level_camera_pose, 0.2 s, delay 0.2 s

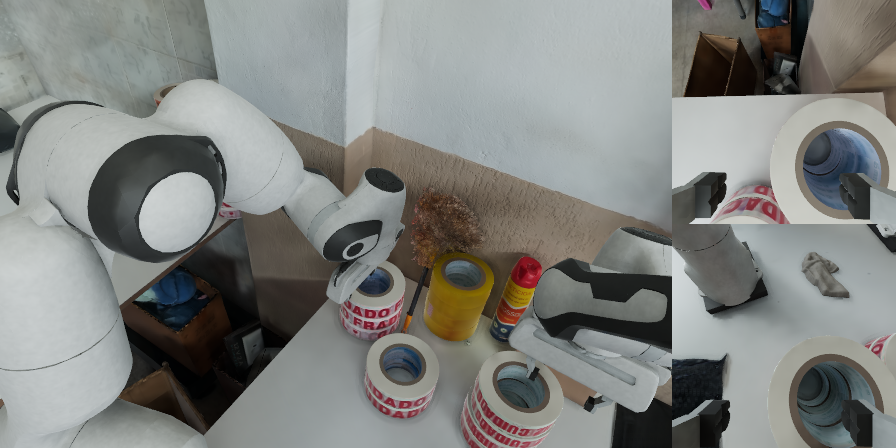R 363 654 350, -17 96 -23, -80 0 60, 77. L 50 694 608, -11 99 8, 60 1 80, 78. Camera 873, 0 66 75, 100 0 0
R591663337483596477420500560077 L513673402489599508560501580078

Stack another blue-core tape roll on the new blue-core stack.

R591663337483596477420500560078 L513691402489599508560500580078
